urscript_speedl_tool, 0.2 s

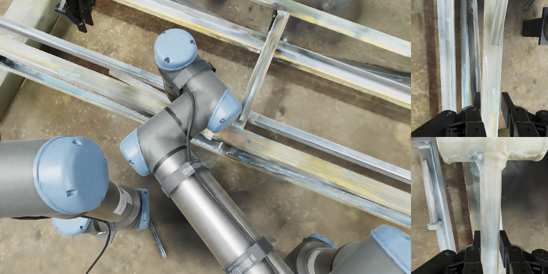R -60 745 268, -2 100 0, -47 -1 -88, 22. L -311 629 454, -12 96 -26, -33 -29 -90, 25. Camera 1215, 0 97 24, 100 0 0

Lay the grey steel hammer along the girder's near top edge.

speedl(in_tool([-0.072, 0.002, 0.067, -0.02, 0.04, -0.28]), a=5) # right
rq_move(255) # right
speedl(in_tool([0.000, 0.000, 0.000, 0.00, 0.00, 0.00]), a=5) # left
rq_move(183) # left
